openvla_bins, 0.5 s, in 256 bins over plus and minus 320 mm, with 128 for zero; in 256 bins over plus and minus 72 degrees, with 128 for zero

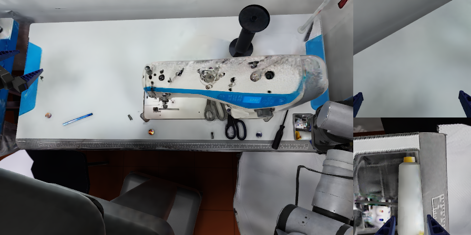R 464 61 774, 31 17 94, -5 99 -16, 35. L -460 -175 698, 54 -56 63, 79 59 -15, 103. Camera 843, -8 -16 -98

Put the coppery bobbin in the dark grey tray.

127 127 123 128 128 128 84 128 128 128 128 128 128 255
